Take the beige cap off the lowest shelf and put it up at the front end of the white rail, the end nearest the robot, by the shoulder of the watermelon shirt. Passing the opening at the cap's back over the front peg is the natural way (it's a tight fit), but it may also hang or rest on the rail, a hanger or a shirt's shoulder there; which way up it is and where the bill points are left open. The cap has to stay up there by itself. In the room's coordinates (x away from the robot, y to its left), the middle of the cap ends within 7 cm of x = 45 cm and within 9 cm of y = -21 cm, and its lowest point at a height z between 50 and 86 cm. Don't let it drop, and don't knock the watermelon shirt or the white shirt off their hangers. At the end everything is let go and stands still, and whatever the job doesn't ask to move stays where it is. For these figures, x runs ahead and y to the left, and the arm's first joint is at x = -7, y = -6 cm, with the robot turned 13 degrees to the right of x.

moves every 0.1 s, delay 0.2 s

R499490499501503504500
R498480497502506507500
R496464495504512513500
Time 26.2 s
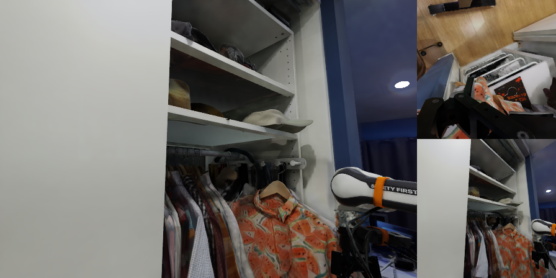C491 R602584404486597482406481471088e641541305

R496451493505516518500
R496442491506519520494
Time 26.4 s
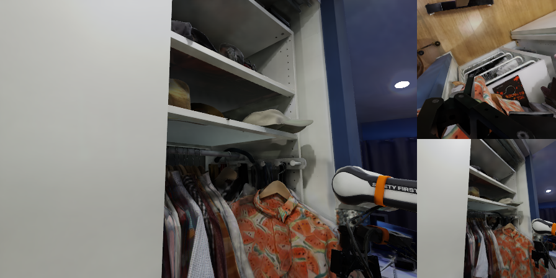C491 R602581404482597483406478474088e641541304

R496439491507520521494
R495440491507520521493
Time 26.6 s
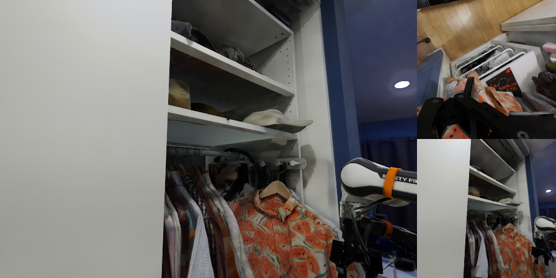C491 R601574403471595487407469481088e643542301

R494441492507520521500
R494442494506520522500
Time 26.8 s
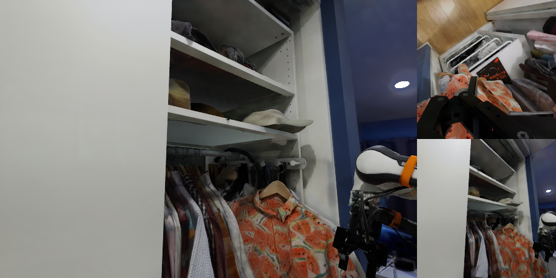C491 R600565402460592494409460488082e644543297

R495442495506520522500
R496441497505519522494
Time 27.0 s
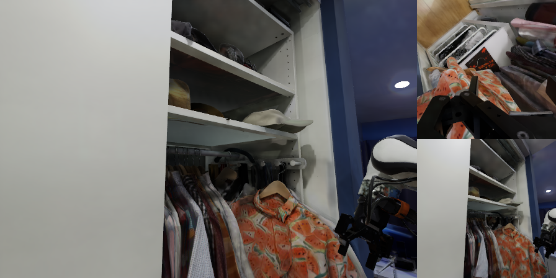C491 R599556401451587501413451495080e646544293

R497440499505519522494
R499437502505518523493
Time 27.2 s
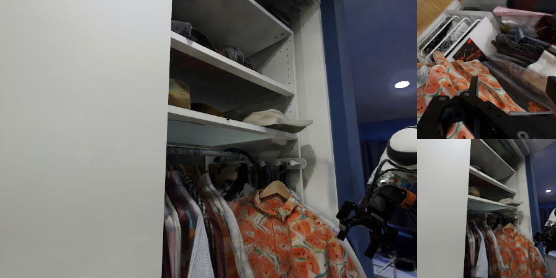C491 R599549401444583507417444499080e647545290

R500435505505518524500
R502432509505517524495
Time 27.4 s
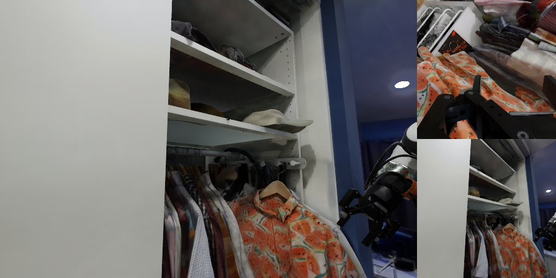C491 R598538400435574517426433505074e648546286

R504430511505516524500
R506427516504515524495
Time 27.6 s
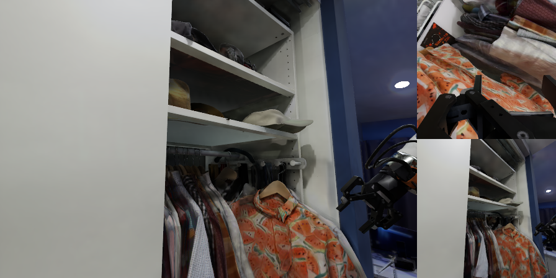C491 R598528401428565525435424509072e648547283

R507424519504514525500
R509423524504513525495
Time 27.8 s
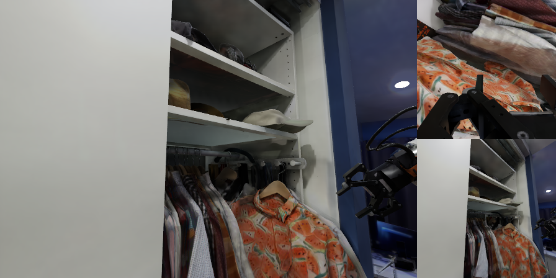C491 R599517403423555532446417510069e648548282

R510422527504512524500
R511423532504510523494
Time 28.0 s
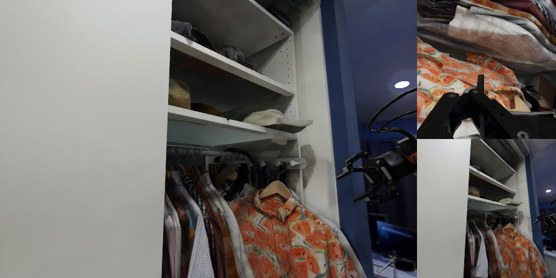C491 R600506405419543539458410511067e649548282

R511423535504509523500
R511422537504508523495
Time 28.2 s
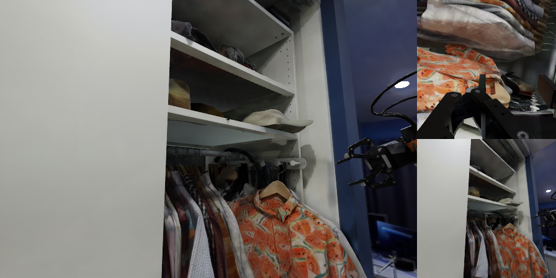C491 R601495409417532545469405510063e648547284

R510422538504508523500
R510421538505508522495
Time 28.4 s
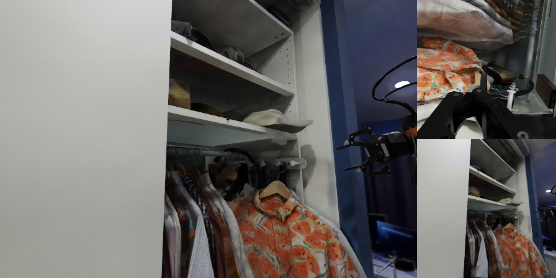C491 R603484413416521550481402508060e648546287

R510420537505507522500
R508430533504506519495
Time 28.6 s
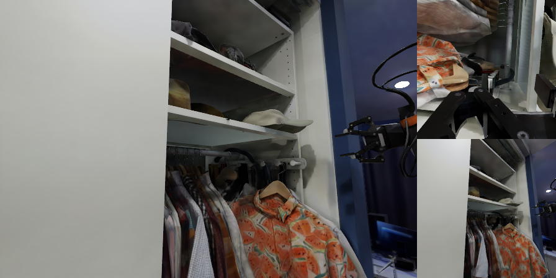C491 R605473418416509554492400505058e647544291

R507440529503505517500
R504460521501503511500
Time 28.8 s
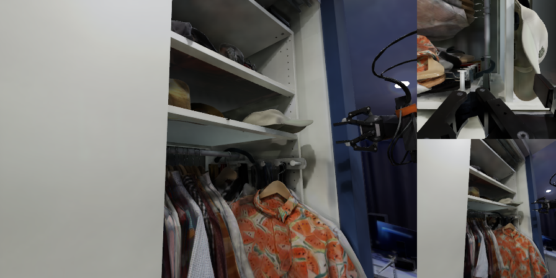C491 R607463422418499557503400502055e647543296

R502475513500502507500
R501485508500501504500
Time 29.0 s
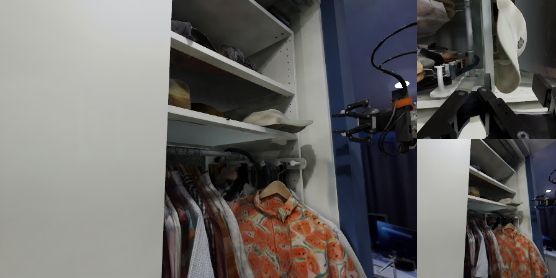C491 R608457426419493559509400501053e646542300

R501489505500500503500
R501492503
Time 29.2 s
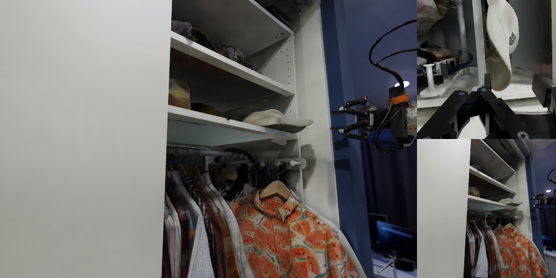C491 R608455427420492559510401500053e645542301

R501493503
R500495503
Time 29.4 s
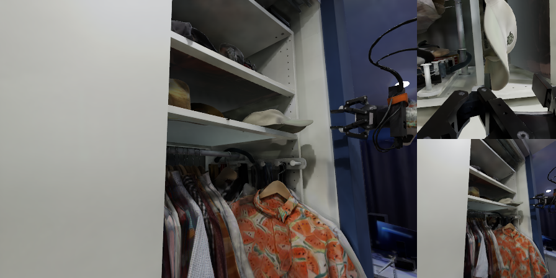C491 R608454427420491559511401500053e645542302

R499497503
R499498502
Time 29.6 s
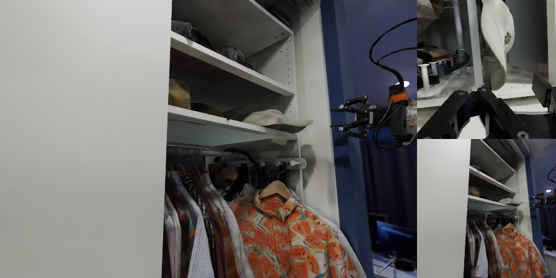C491 R608453427420491559512401500053e645542303

hold
hold
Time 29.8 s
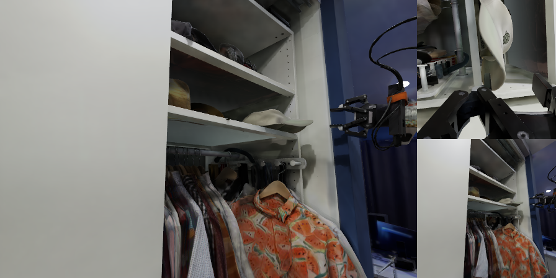C491 R608453428420490559512401501053e645542303

hold
hold
